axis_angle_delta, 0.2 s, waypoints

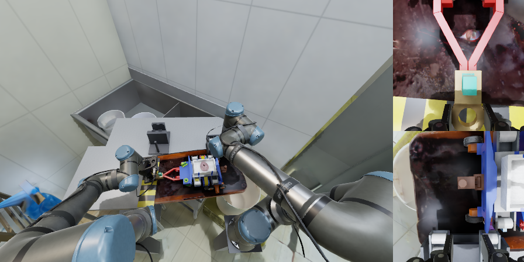R 390 -249 200, -1 -2 -100, -6 100 -2, 35. L 296 170 54, 4 -27 -96, -100 -9 -1, 38. Camera -92 -51 951, 63 -4 -77, -4 -100 2

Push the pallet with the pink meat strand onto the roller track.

right position: 0.0 0.0 0.0; rotation: 0.70 0.14 0.70 0.1; gripper: 3.5
left position: 0.0 2.9 0.0; rotation: -0.04 -0.03 -1.00 0.4; gripper: 0.0
